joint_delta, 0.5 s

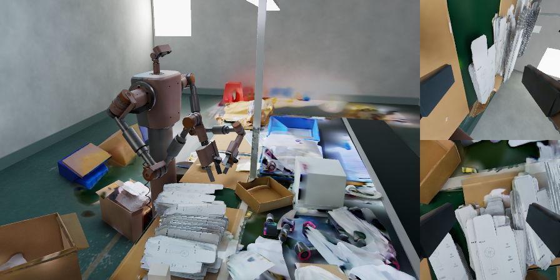R joints 135 -80 -86 -101 7 127 0, 505 -387 231, 34 -2 -94, -7 -100 -1, 78. L joints -105 -108 108 -82 -48 85 -26, 442 -37 106, -12 -87 -47, 9 -49 87, 78. Camera 944 -1676 907, -32 88 -34, 94 34 0

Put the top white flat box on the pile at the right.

R499500499500500500499500 L474513543575434433509500
